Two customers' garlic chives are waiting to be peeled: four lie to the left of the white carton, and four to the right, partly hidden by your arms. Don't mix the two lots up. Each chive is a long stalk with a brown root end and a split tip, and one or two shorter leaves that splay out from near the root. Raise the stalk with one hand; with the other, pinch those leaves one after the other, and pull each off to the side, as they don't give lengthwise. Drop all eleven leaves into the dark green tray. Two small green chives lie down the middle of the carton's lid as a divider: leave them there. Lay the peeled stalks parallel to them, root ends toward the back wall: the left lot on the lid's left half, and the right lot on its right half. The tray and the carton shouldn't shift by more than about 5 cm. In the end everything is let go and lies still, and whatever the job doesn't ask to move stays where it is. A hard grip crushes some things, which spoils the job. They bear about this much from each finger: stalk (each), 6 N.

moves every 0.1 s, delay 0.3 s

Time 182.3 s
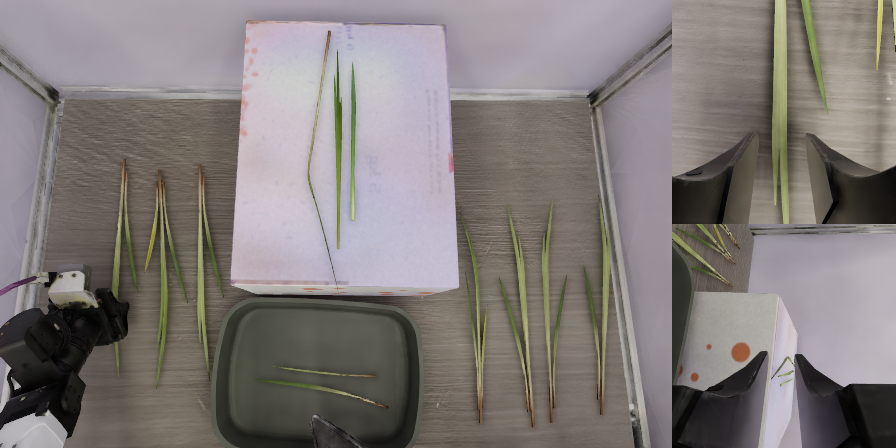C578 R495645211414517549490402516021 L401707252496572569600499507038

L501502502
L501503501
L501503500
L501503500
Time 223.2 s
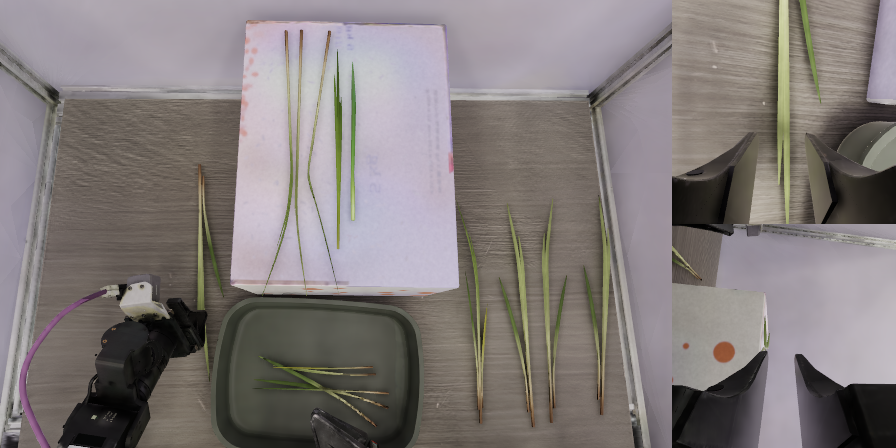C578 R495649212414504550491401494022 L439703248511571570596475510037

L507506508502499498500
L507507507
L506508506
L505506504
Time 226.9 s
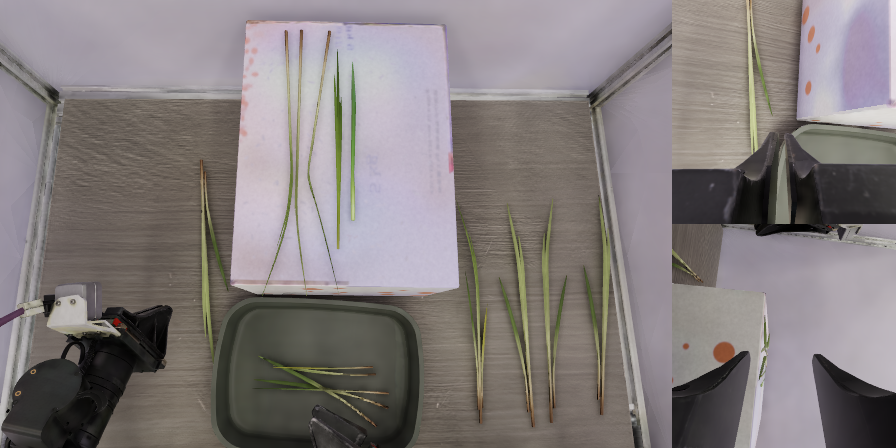C578 R495649212414504550492401494051 L443648247515553583595470502003

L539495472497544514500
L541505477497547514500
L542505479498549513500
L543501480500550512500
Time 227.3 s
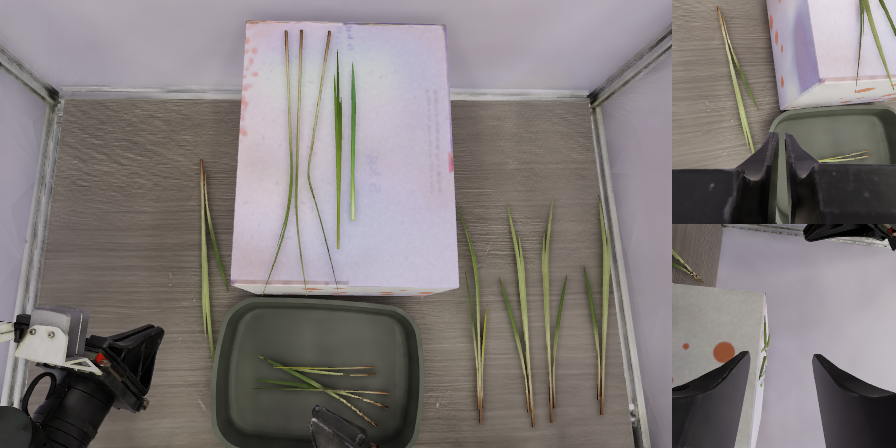C578 R495649212414504550492401494051 L449638240530554579595478478003

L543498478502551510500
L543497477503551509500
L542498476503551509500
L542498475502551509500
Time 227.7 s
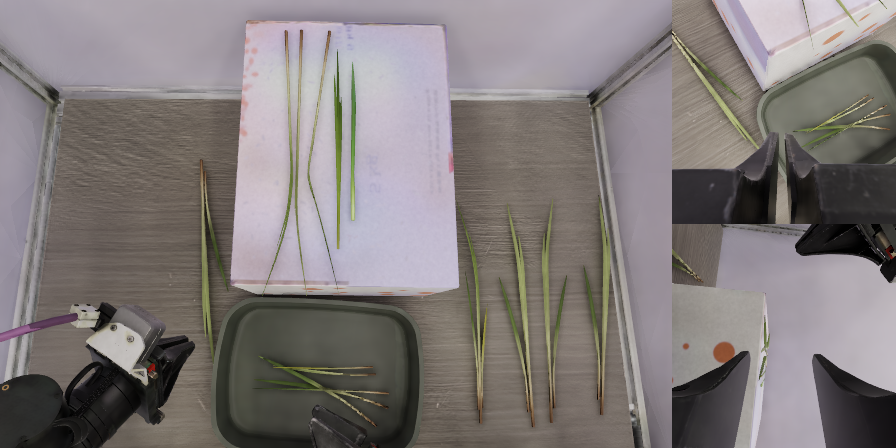C578 R495649212414504550492401494051 L461641237555562556577489437003

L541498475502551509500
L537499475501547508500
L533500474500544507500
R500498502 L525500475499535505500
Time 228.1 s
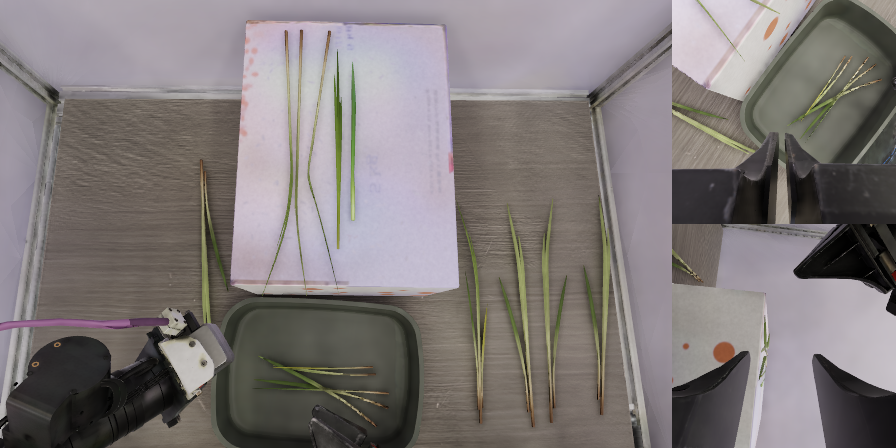C578 R495649212414504550492401494051 L473642234567568530543497410003

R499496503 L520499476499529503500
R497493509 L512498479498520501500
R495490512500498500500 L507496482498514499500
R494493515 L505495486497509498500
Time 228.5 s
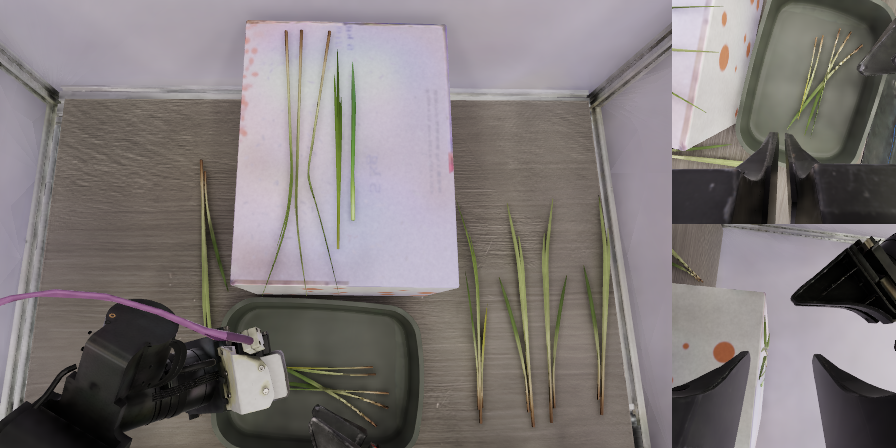C578 R495649213414504551492401494051 L480643231568572512516500401003

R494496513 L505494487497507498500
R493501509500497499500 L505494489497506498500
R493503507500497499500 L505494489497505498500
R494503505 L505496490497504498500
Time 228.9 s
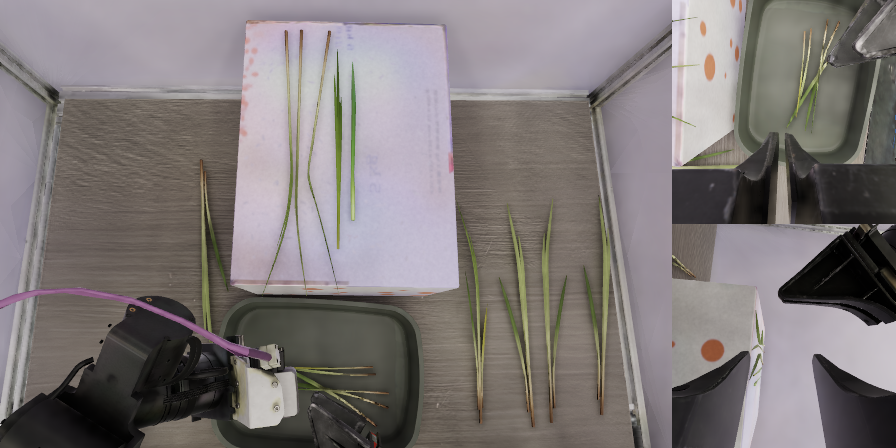C578 R494646219415504552492401494051 L481643229568573507509501400003

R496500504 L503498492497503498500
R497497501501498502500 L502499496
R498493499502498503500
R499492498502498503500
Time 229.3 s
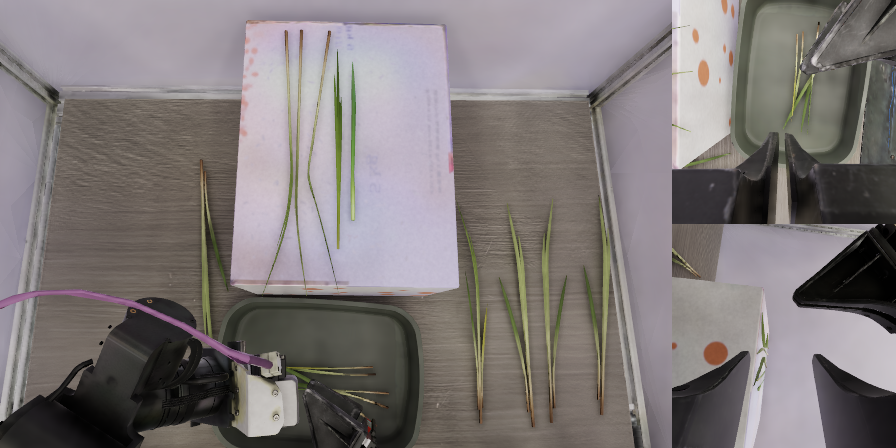C578 R493649221414507551489401495051 L482642227569572503505499400003

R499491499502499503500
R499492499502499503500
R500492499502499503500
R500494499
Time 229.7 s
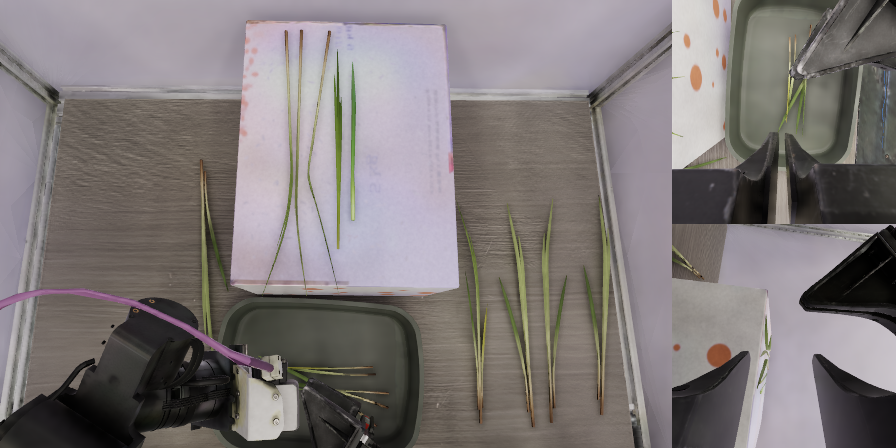C578 R493649221414507550489401495051 L482642226570571501504497400003

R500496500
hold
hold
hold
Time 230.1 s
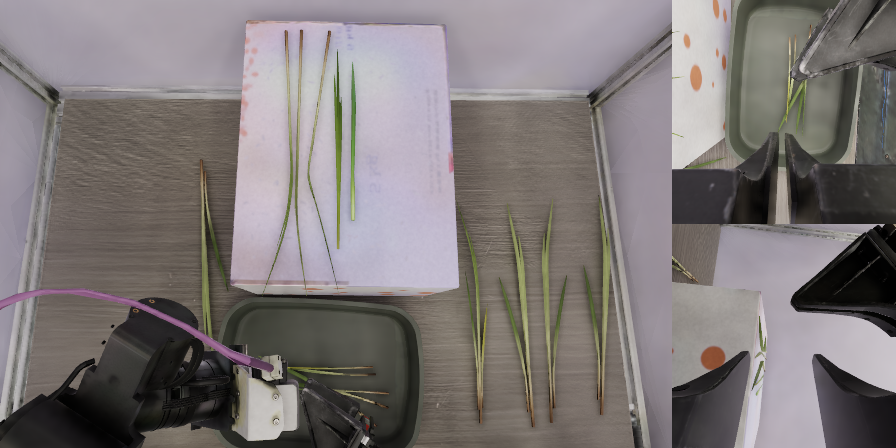C578 R492647221413504549492400494051 L482642226570571501504497400003

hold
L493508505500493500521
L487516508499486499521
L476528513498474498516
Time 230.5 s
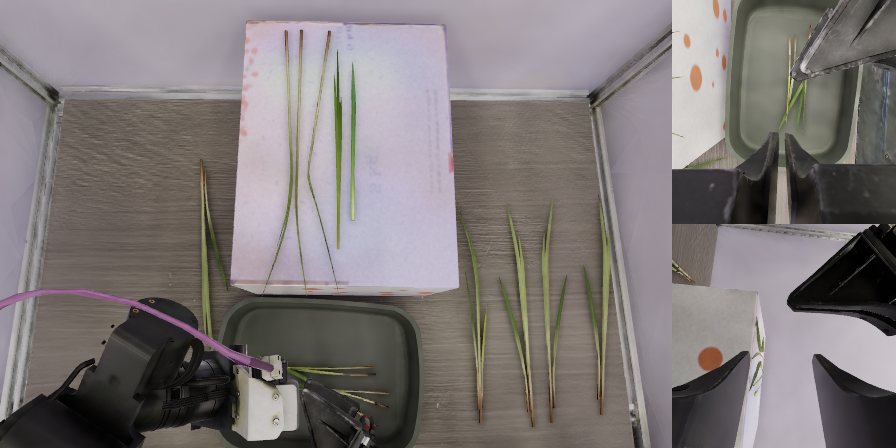C578 R492647221413504549492401494051 L482642226570571501504497400003

L468534518498465497500
L465534524500458496500
L466533529501455495500
L467533532501454495500
